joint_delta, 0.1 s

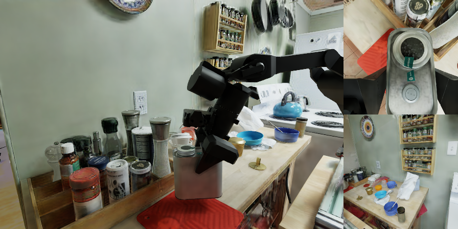R joints 59 131 123 -57 5 9, 291 461 117, 29 32 -90, 76 -65 1, 57. Camera 41 759 316, 74 -64 -21, -65 -76 -1

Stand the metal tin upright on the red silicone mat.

R516552546526462418459
